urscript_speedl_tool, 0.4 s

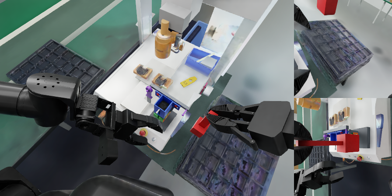R 165 357 125, -53 73 43, -62 1 -79, 10. L 25 518 110, 78 61 -14, -62 70 -35, 74. Camera 711, 0 90 44, 100 0 0

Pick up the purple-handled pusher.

speedl(in_tool([0.000, 0.000, 0.000, 0.00, 0.00, 0.00]), a=5) # right
rq_move(255) # right
speedl(in_tool([-0.077, 0.082, -0.005, -0.55, -0.33, 1.07]), a=5) # left
rq_move(53) # left
